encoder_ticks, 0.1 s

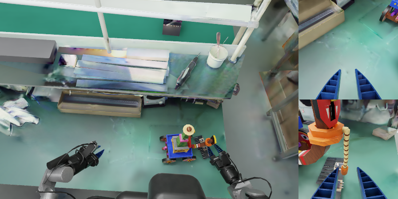R joints -23 -53 81 -49 118 56 98, 409 -349 54, 88 39 -27, 42 -91 5, 34. L joints 30 54 18 -121 88 47 137, 313 317 199, 58 -46 -67, -62 -78 0, 26. Camera 57 56 1356, 45 1 -89, 6 -100 2
1783,1440,2967,1491,3388,2686,3163,34,2392,2666,2254,668,3049,2586,3611,26

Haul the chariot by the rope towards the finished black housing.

1800,1419,2964,1462,3383,2691,3151,35,2392,2666,2254,668,3049,2586,3611,27
